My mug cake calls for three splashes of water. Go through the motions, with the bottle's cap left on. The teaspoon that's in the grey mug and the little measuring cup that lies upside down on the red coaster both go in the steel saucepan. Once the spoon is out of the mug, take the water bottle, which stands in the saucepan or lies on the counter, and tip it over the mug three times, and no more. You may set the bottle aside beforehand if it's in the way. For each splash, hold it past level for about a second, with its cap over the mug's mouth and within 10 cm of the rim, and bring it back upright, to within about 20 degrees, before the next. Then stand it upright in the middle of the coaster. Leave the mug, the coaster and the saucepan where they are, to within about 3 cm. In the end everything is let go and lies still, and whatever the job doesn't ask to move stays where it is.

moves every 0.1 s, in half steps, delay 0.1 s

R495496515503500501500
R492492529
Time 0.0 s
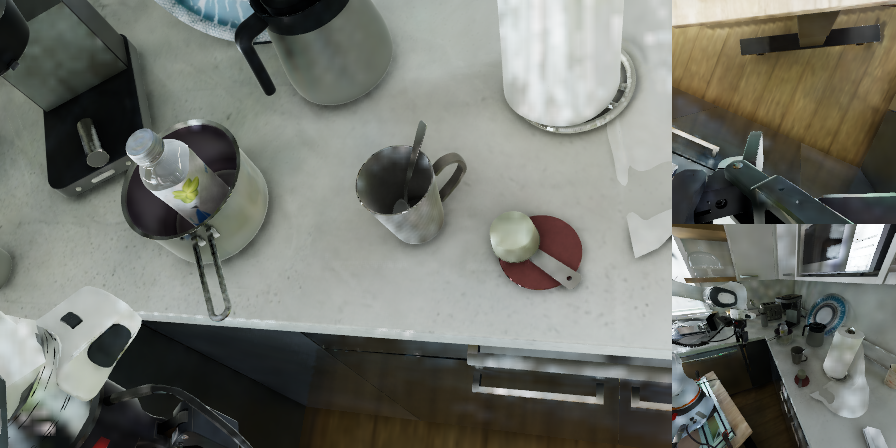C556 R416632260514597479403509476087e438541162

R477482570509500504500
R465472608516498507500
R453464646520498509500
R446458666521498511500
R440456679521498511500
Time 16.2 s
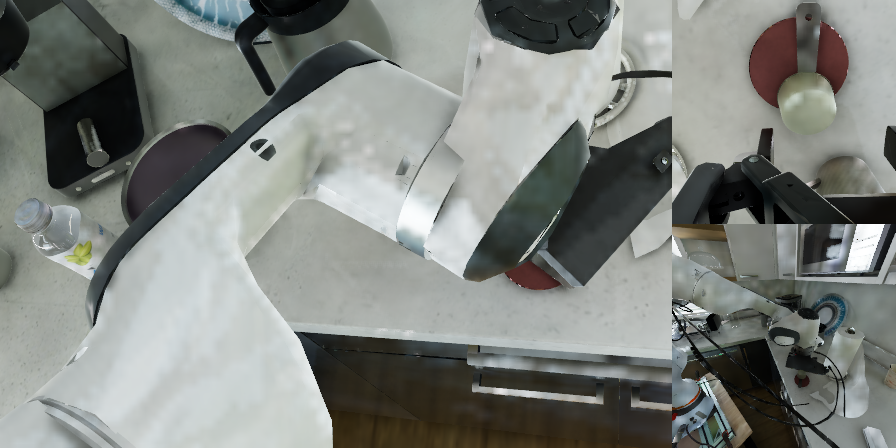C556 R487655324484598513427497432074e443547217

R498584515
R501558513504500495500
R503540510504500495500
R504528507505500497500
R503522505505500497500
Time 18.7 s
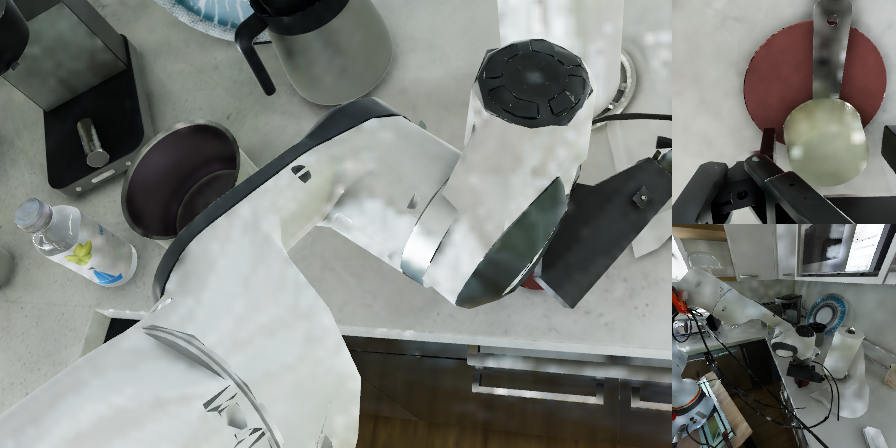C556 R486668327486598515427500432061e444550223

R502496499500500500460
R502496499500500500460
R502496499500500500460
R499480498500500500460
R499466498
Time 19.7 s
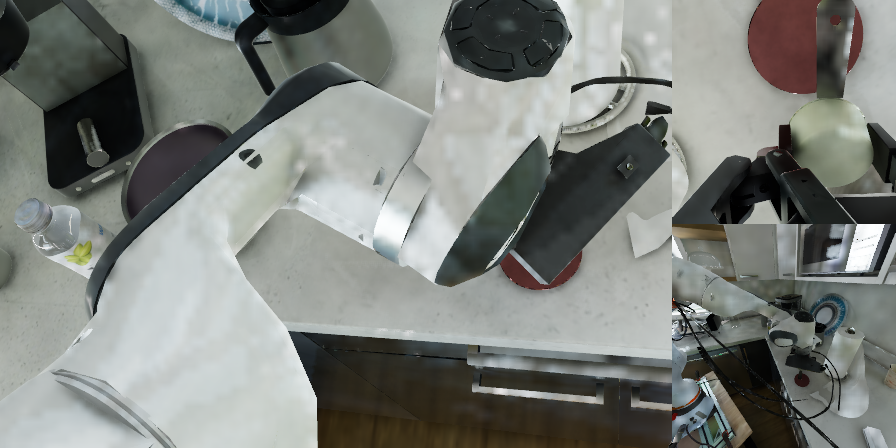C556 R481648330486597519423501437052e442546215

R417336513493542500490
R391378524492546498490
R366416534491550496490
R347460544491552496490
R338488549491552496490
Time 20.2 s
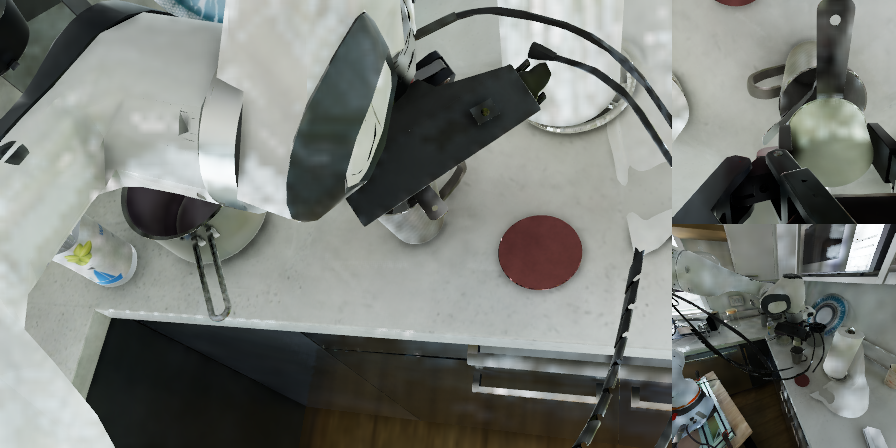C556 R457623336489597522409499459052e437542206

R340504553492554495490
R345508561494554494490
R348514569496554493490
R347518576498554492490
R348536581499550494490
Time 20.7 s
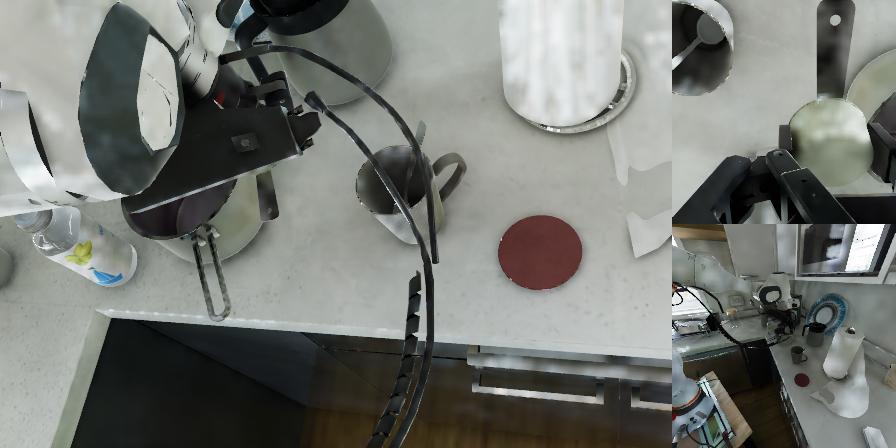C556 R419623344495598521400497491052e430544212

R349550583499548494490
R361566580499542494490
R372574578499538494490
R406564569500528493490
R436550560500522493490
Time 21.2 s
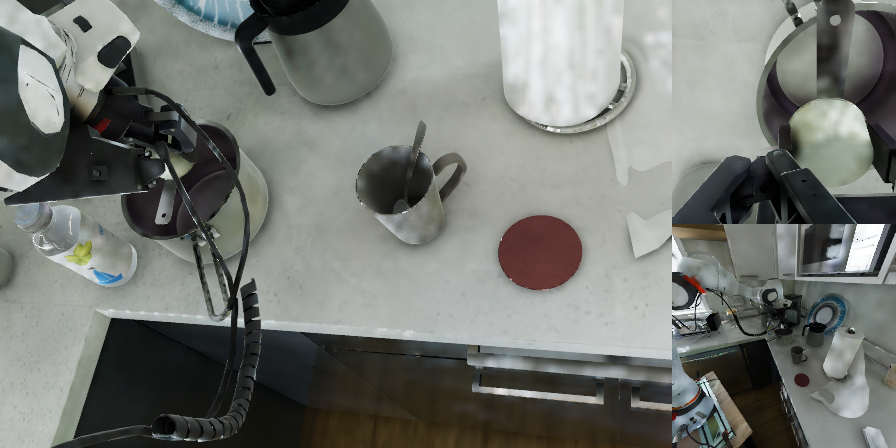C556 R393632352499598520401497511052e422550222

R471530545500514493490
R495514534501510495490
R507506524501508495490
R510504517500508493490
R512504516500506493490
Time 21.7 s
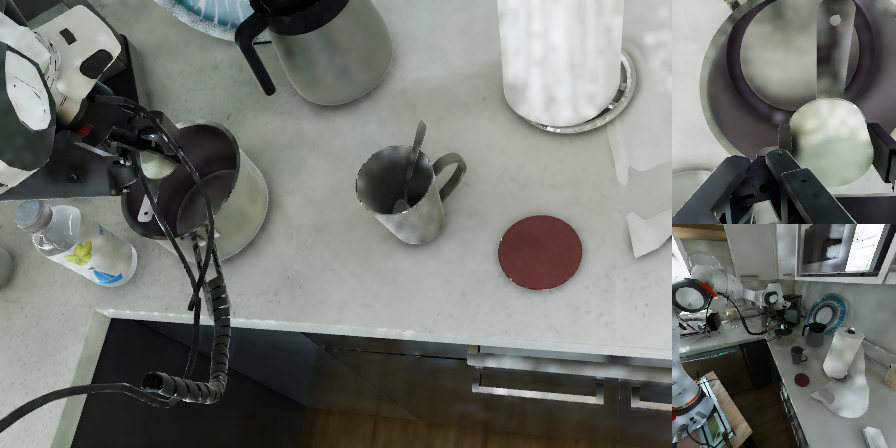C556 R388635356500598520401497515052e418554228

R511508514499506494490
R509508511499504494490
R506508506
R504504502
hold
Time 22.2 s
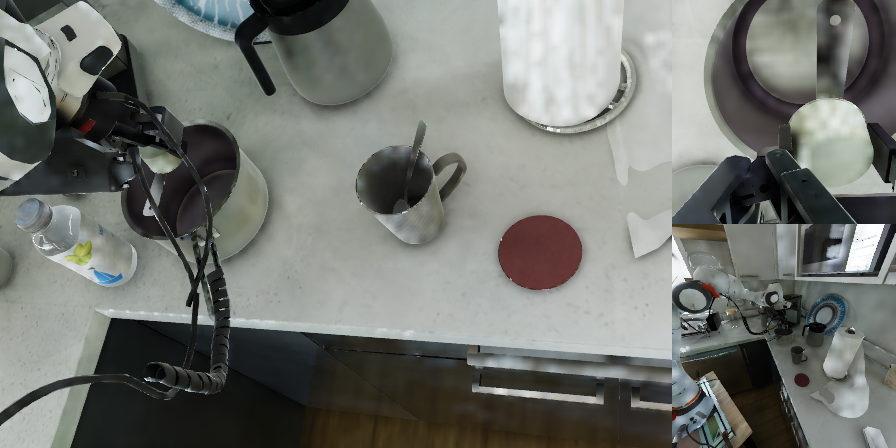C556 R390636358504598521401500517052e418555229

hold
R499498498
R498498497
hold
hold
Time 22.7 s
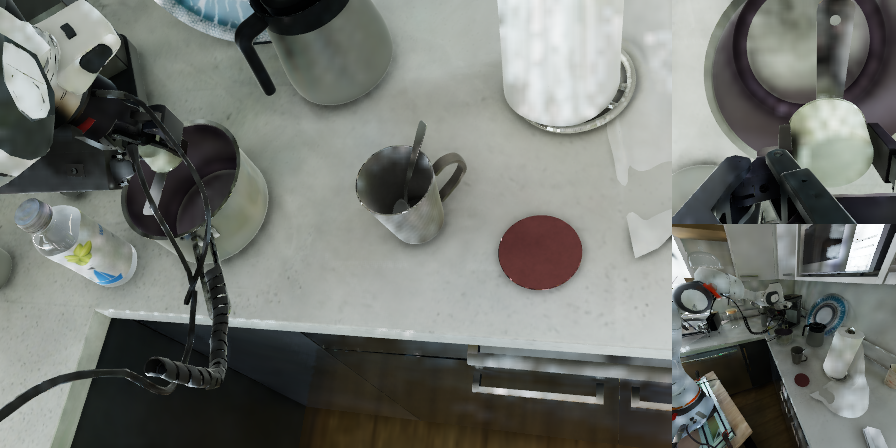C556 R390636358504598520401501517052e418556230

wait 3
R501512497
R501526497
R501560497
R499592498
R499616503
R499630505
R499616505
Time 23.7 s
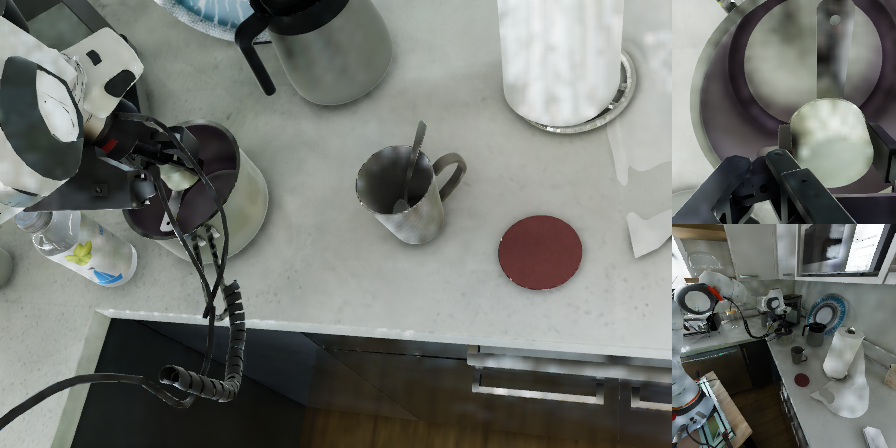C556 R390650357505598518401502517052e417558232

R499598505
R499566505
R499544505505500504490
R500526504505502504490
R499518503505502504490
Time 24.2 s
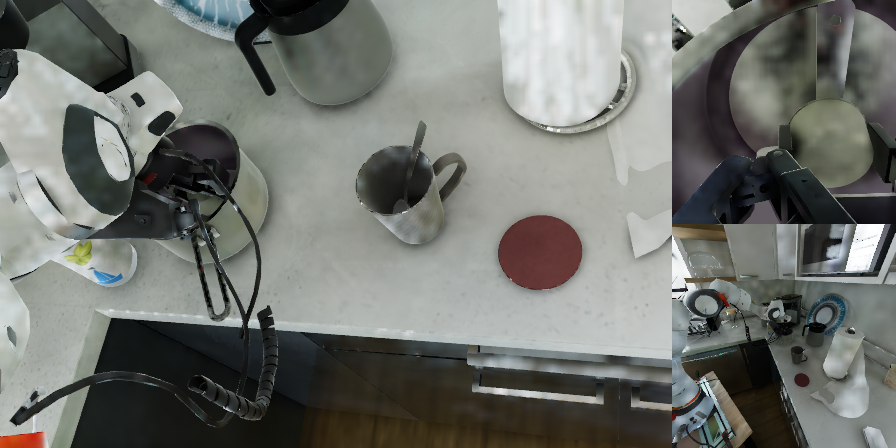C556 R390664357505598518401502517052e416561236

R499512503505500504490
R498510504
R498508504
R498506504
R498506504
R498506504
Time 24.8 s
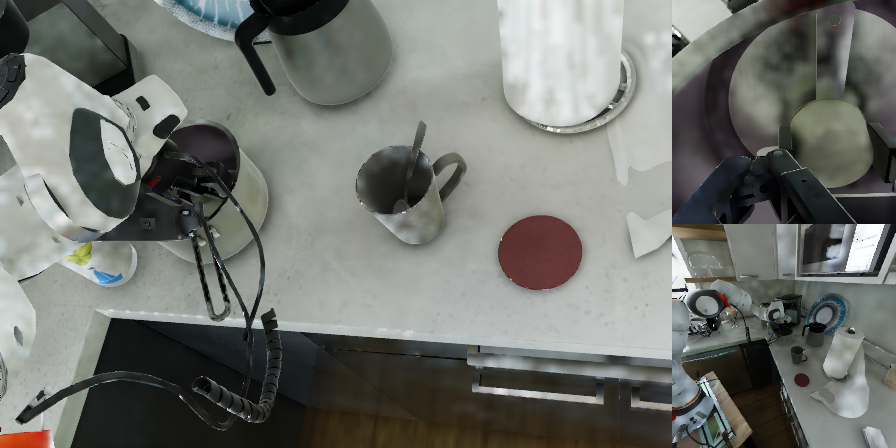C556 R390665357504598518401501517052e416561236

R498506501
R499504498
hold
hold
R499496498
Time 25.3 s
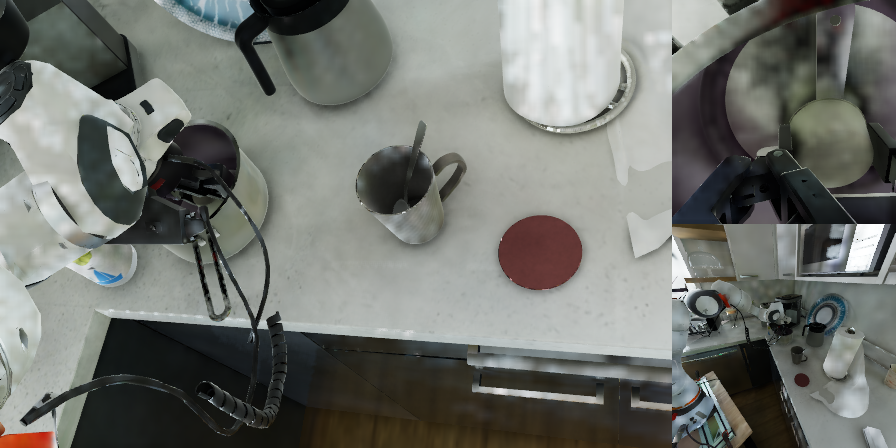C556 R390666357504598520401500517052e416561236

R499496498
R499496498
R499496498
R499496498
R499496498
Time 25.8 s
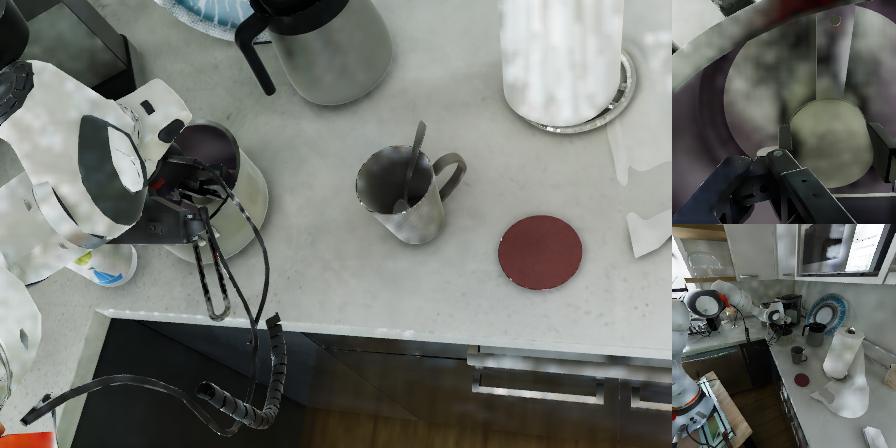C556 R390666357503598520402499517052e416561236

hold
hold
hold
hold
hold
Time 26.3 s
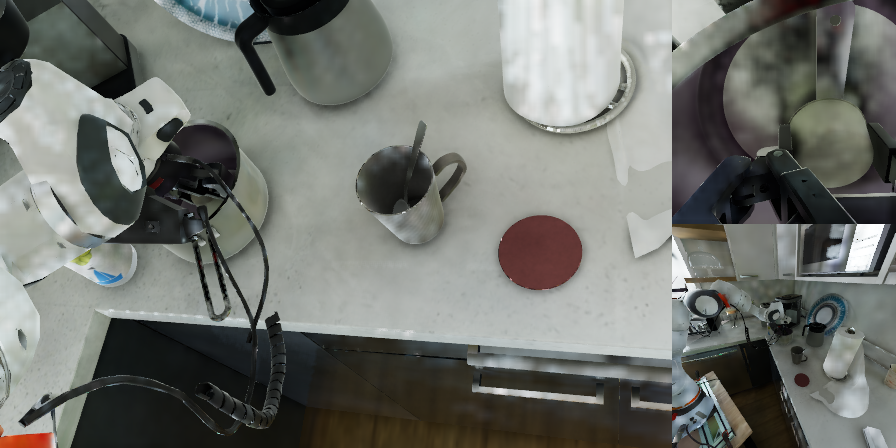C556 R389666358503598520401499517052e416561236

R501500497499500498514
R501500497499502498513
R501500497499502498513
R501500497499502498506
R501484497
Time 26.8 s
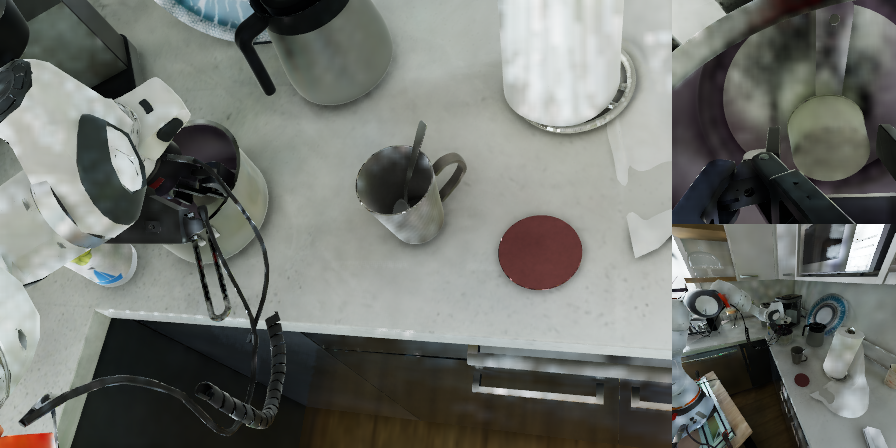C556 R389666358503598520401499517065e416561236

R501468497
R502420499
R500376500
R518346499502506499500
R535332495503512498500
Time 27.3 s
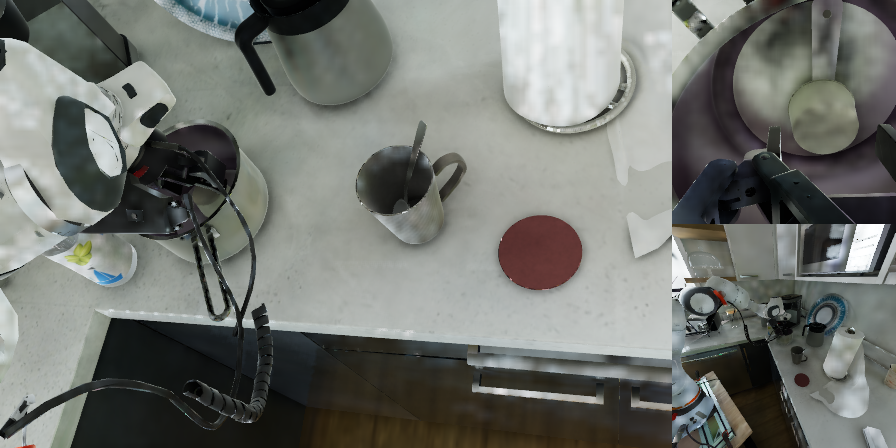C556 R390652357503598520402499518064e418557232

R584358484505524497500
R628388476507536496500
R666426469509546495500
R684454461509550492500
R689466453508554490500
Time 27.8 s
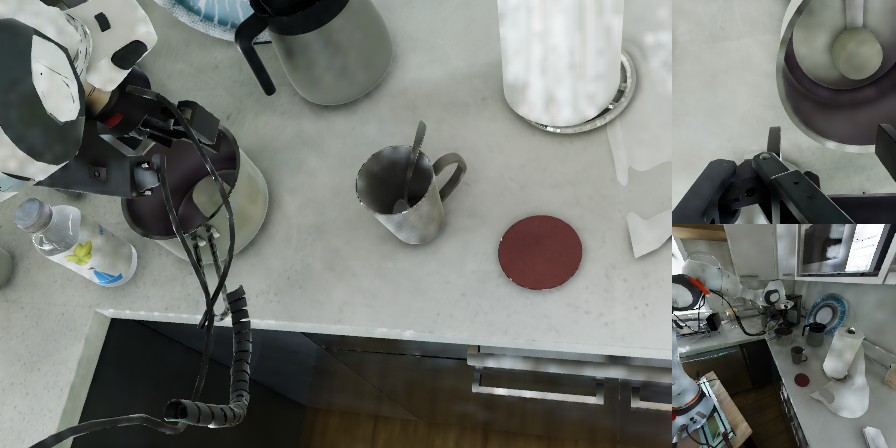C556 R411629353507597523407499536064e424549221

R685468451511554491500
R681466451511554491500
R679464452513552490500
R671464457511546491500
R662464462511540491500
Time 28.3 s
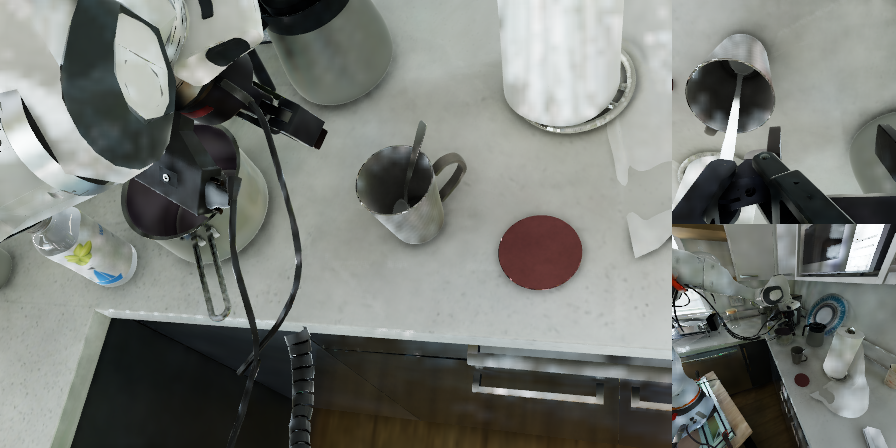C556 R446623344519596522423501564064e431544211

R626472473509530492500
R592480482508520493500
R550490493506512494500
R524496502504508495500
R514498508504506495500
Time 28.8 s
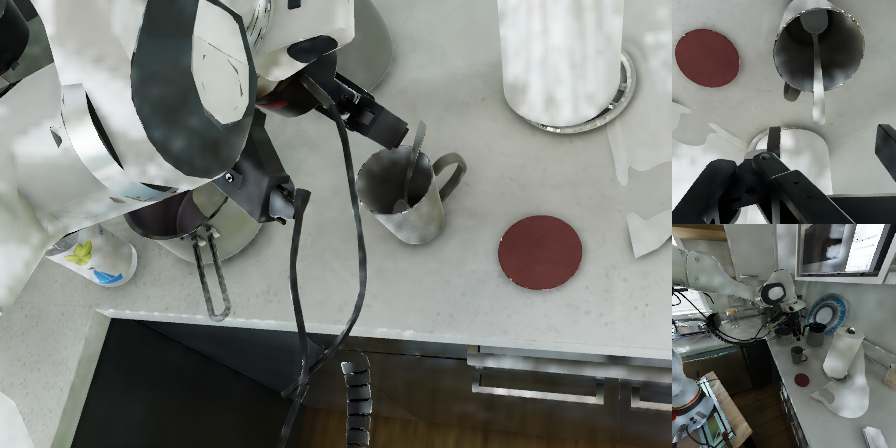C556 R462619339522595522431500572064e435542206

R511498510504504495500
R511498510504504495500
R511498510504504495500
R511498510504504495500
R508498509
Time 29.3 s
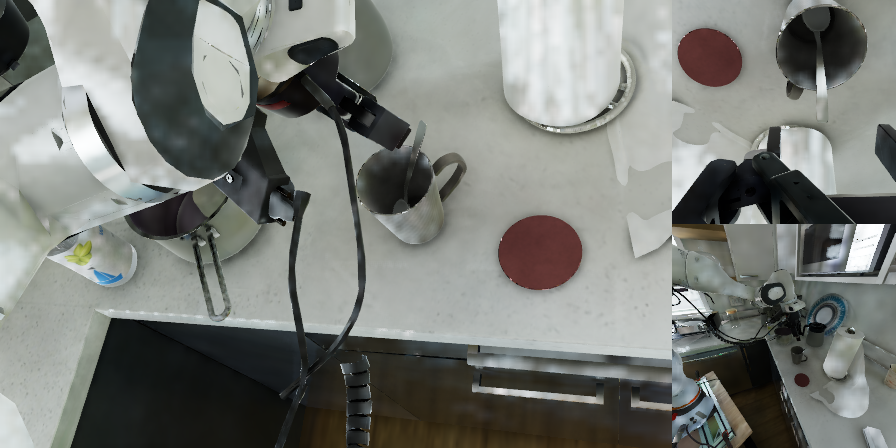C556 R463619339524595522432500574064e435542206

R504500507
R503502505
R500502504
R500502504
hold
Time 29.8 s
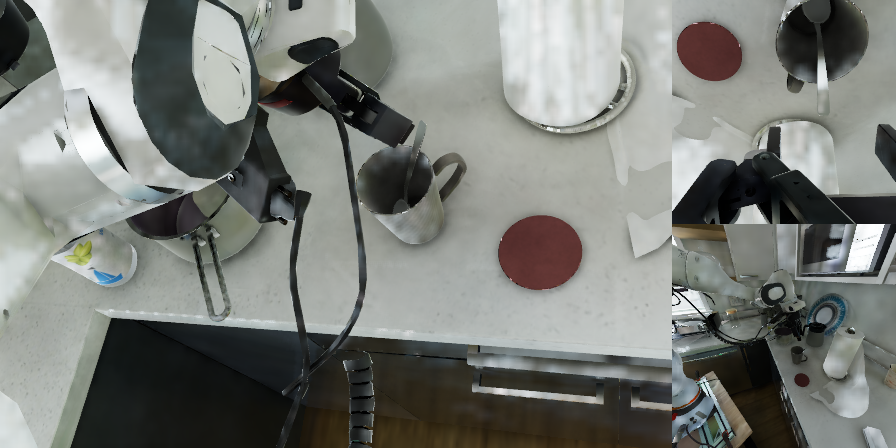C556 R464619340525594523433500574064e435542206

hold
hold
hold
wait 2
R501506506500500500476
R502516511500500500476
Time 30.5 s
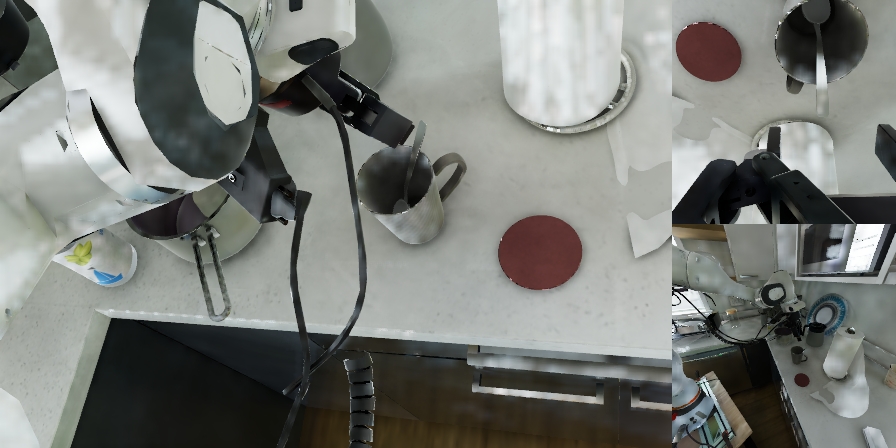C556 R463619340525594523433500574061e435542208

R507544524500502500479
R511570533500504500489
R516592537
R520604537498506501500
R519592531
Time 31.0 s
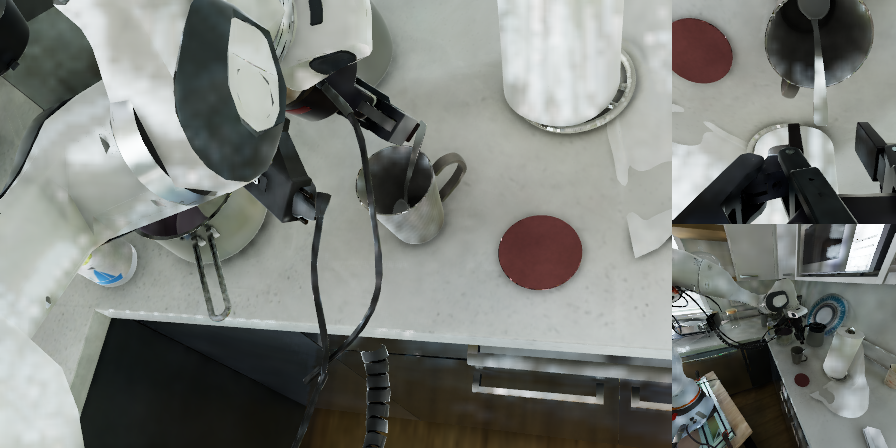C556 R465630345527594523434501575040e434544213

R518576522
R512550516
R509532511501502506500
R504520507501502506500
R503514505501502506500
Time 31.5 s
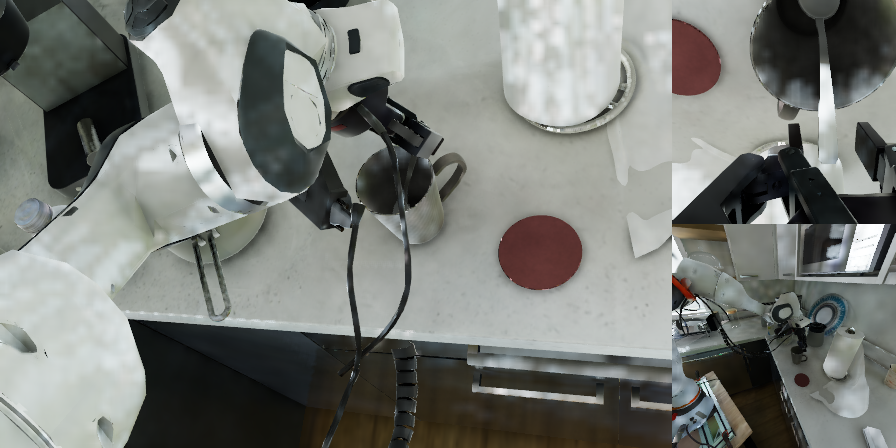C556 R468641348528593522434502576040e433548220

R502510503501502506500
R501508502501502506500
R500506500501502506500
R500504500501502506500
R499504498501502506500
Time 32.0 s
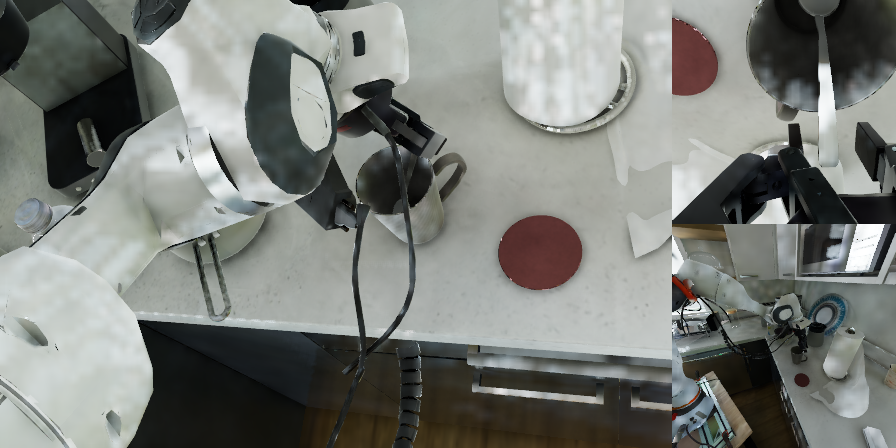C556 R469642348528593522434502576040e433548221

R499504498500502507500
R499504498
hold
hold
R496500500
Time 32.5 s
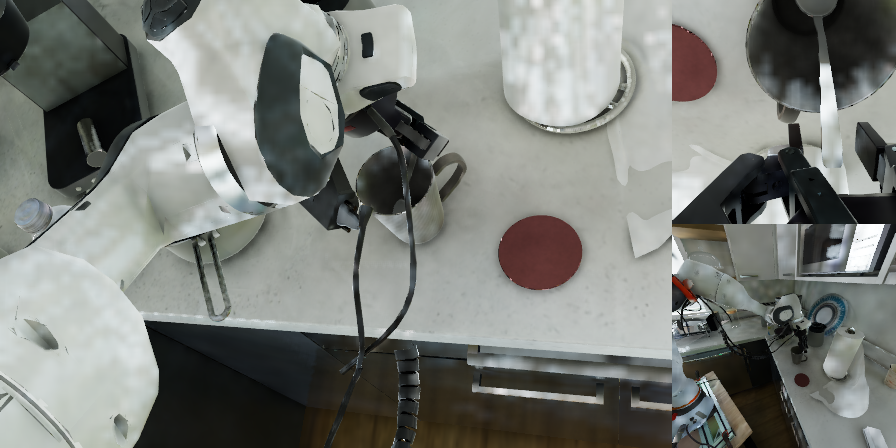C556 R469642348526594522436499577040e433548221

hold
hold
hold
hold
hold
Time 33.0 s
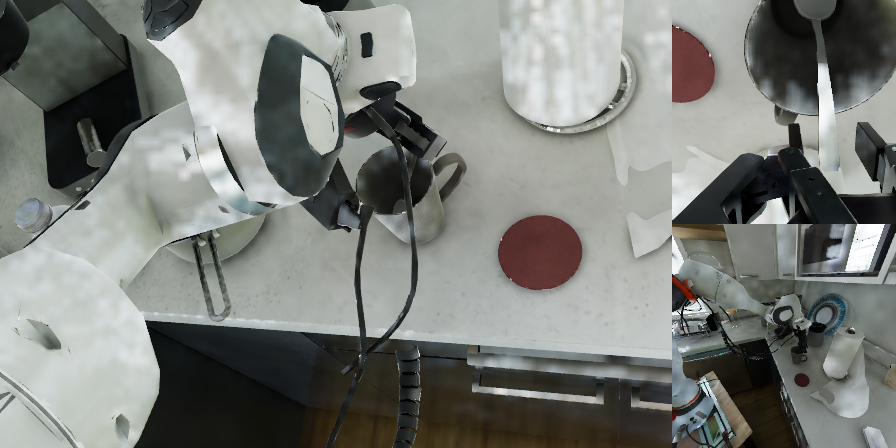C556 R468643348525594522435500576040e434548221

R500498500499500498460
R500498500499500498460
R500498500499500498463
R502498499499500498473
R501498497499500498483
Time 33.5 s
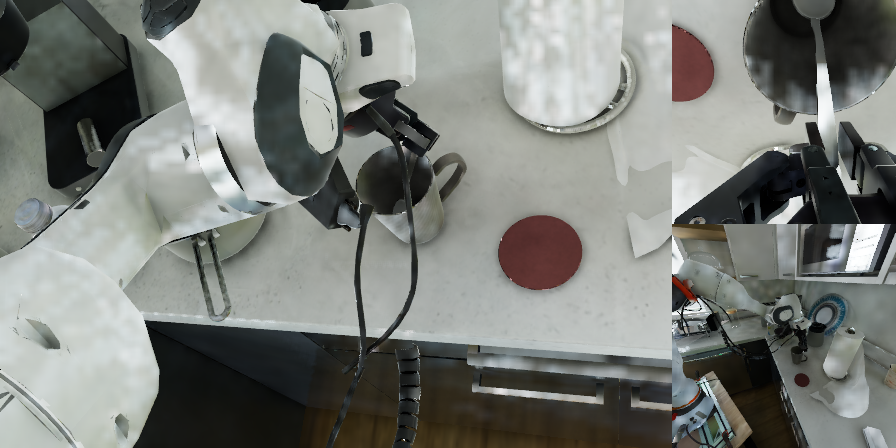C556 R468642349525594522435500576013e434548221

R501500497499500498487
R501486497499500498487
R501472497499500498487
R501428497
R500390496
R499350494
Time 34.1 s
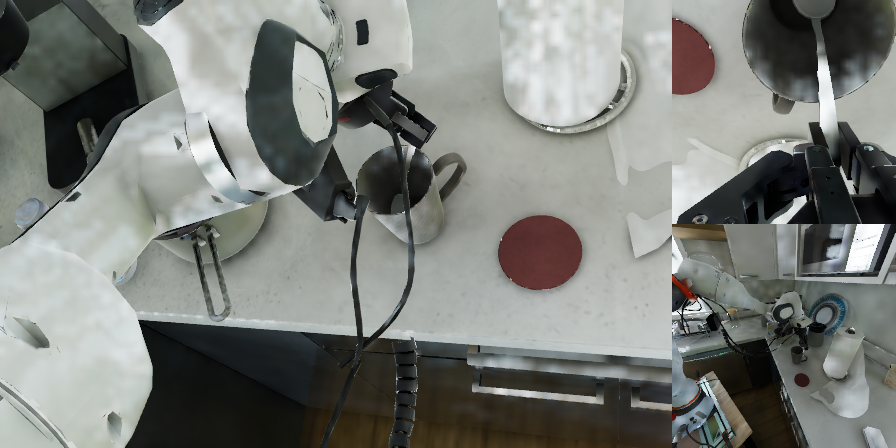C556 R469636349526594522435500576013e434548220

R497324490498502501490
R484332489498510504490
R470350493495516508490
R425404499495524510490
R388448508494532513490
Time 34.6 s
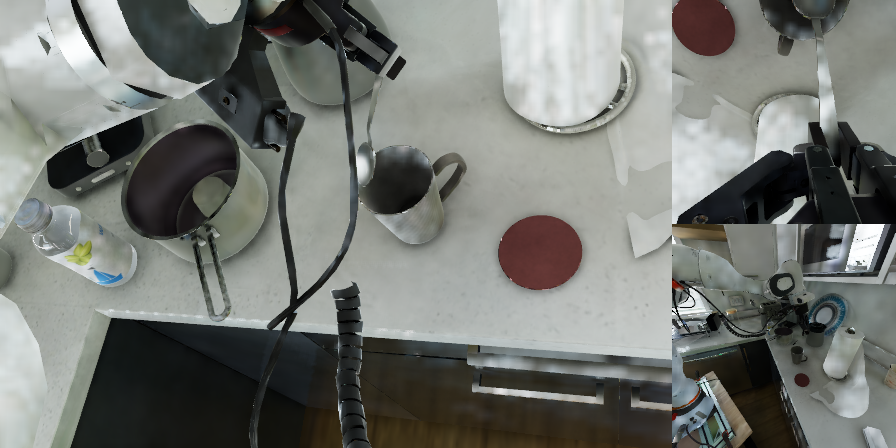C556 R466606347525595519439500579013e433546217

R354498514490542515490
R338530519490548518490
R334546524490552518490
R337550524493556519490
R339548523494554518490
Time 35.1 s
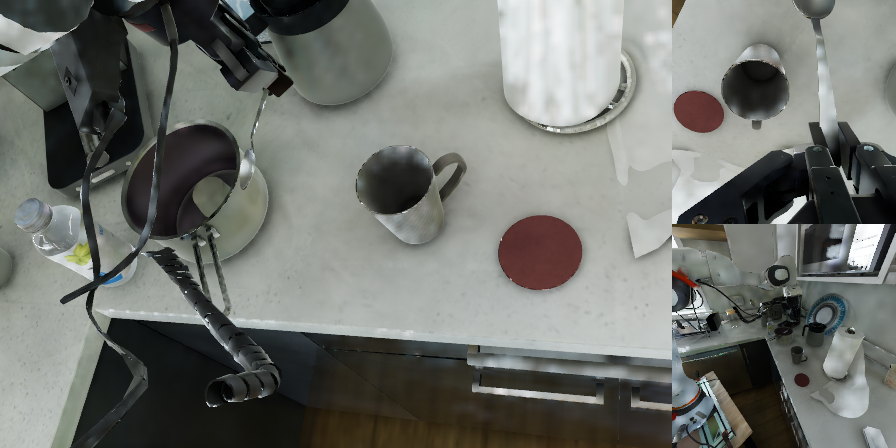C556 R435609348517598507461500592013e427550223

R338544522495554519490
R345540519496546516490
R356536517497542514490
R390526515499532510490
R421518513500524507490
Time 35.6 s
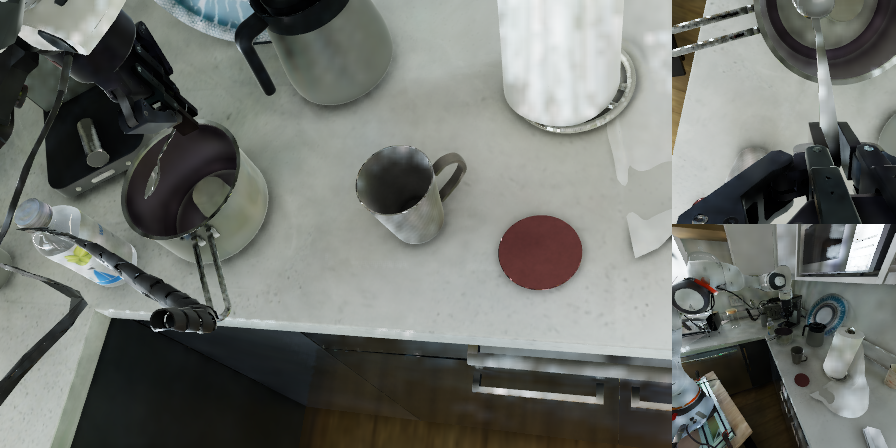C556 R406617350508600501484500599013e421556231

R457508510500516504490
R480500505501512502490
R492496502501510502490
R494496501500510500490
R494496501500508500490
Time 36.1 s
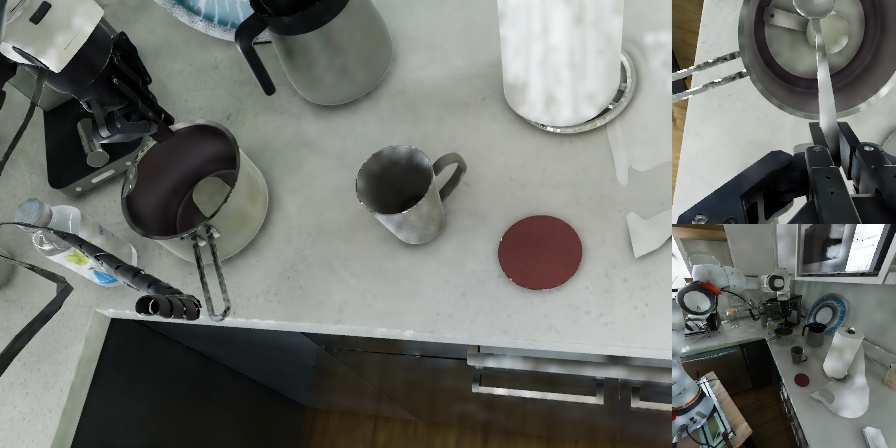C556 R401618351507600501488500599013e419558233

R494498501500508500490
R494500501500506500490
R497502502
hold
hold
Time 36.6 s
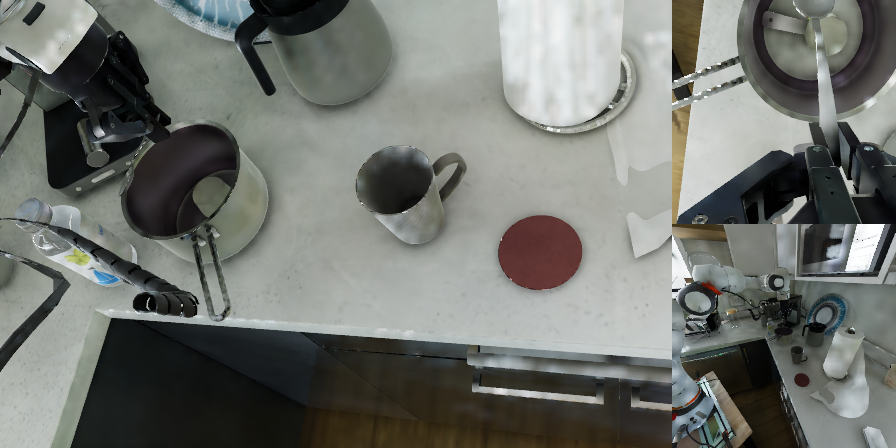C556 R400618351507600501491500600013e418558234

hold
hold
hold
hold
hold
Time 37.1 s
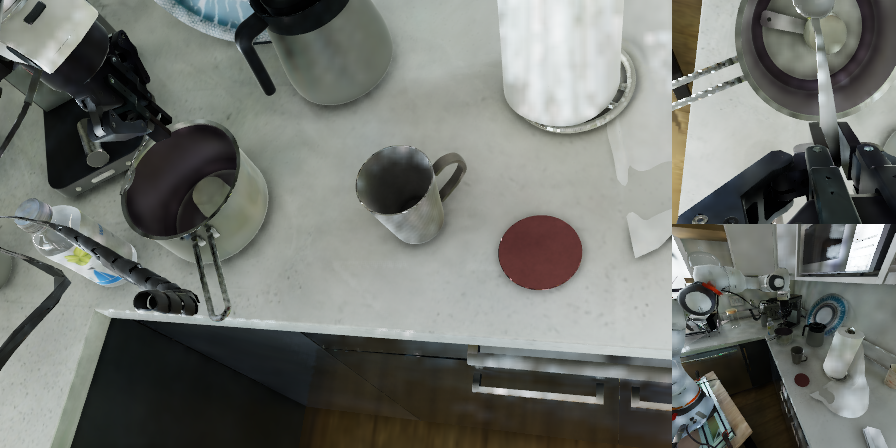C556 R401618351507600501492500600013e418559234

R500512500
R500524500
R500560500
R503590501
R501616502
R503630501
R501616497
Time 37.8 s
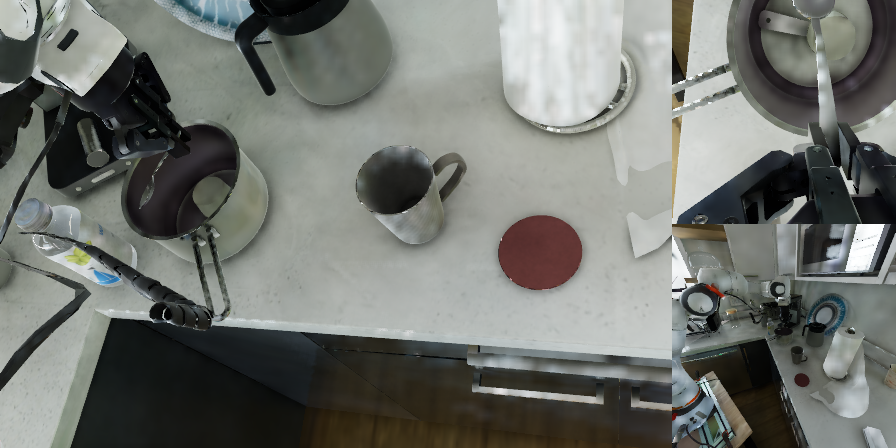C556 R401633352508600499492502600013e417560235

R500598496
R499568494
R498546492
R496530493
R496522493
